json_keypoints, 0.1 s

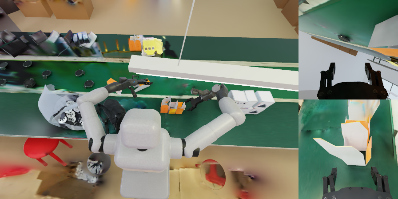R 392 -322 98, -15 70 -69, 99 11 -11, 72. L 606 0 116, 44 -76 -48, 69 63 -37, 63. Camera -158 -42 1140, 49 3 -87, 5 -100 0
{"right": {"points": [410.0, -406.2, 180.7, 346.4, -326.6, 102.4, 437.0, -316.5, 92.7]}, "left": {"points": [553.3, 91.9, 172.7, 634.4, 26.4, 100.2, 577.5, -25.5, 130.8]}}

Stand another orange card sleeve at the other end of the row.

{"right": {"points": [409.9, -406.3, 180.7, 346.0, -326.8, 102.4, 437.3, -316.6, 92.7]}, "left": {"points": [572.9, 106.5, 169.2, 645.8, 51.4, 81.0, 579.8, 3.1, 95.7]}}
